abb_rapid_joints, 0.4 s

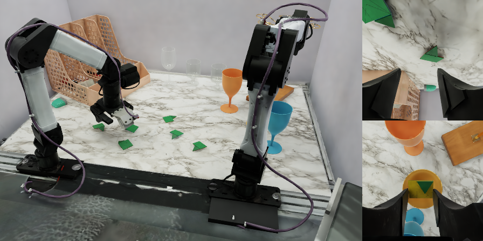R joints -17 89 82 -49 -35 -41, 379 -342 219, 60 42 -68, 57 -82 0, 39. L joints -36 90 53 -50 -11 84, 249 211 54, 13 14 -98, -86 50 -4, 61. Camera -641 -243 687, 81 16 -56, 19 -98 0
T_ROB_R: MoveAbsJ [-17.2,89.2,82.2,-48.9,-34.9,-41.5], vmax, fine, tool0;
T_ROB_R: g_MoveTo 39.1;
T_ROB_L: MoveAbsJ [-36.3,90.5,52.7,-50.2,-11.0,83.9], vmax, fine, tool0;
T_ROB_L: g_MoveTo 61.3;

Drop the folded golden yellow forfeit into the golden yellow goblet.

T_ROB_R: MoveAbsJ [-18.5,87.6,78.7,-46.2,-37.1,-41.5], vmax, fine, tool0;
T_ROB_R: g_MoveTo 34.6;
T_ROB_L: MoveAbsJ [-32.7,74.5,35.2,-37.3,-11.4,108.2], vmax, fine, tool0;
T_ROB_L: g_MoveTo 61.4;
